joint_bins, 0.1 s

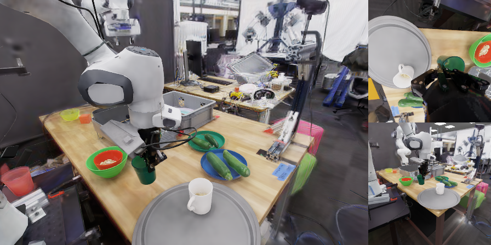R joints 4 1 -18 -152 15 150 -38, 396 -86 130, -2 12 -99, -17 98 13, 5. Camera 235 -518 497, 51 74 -44, 81 -59 -5

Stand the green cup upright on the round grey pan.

128 128 128 128 128 128 128 0
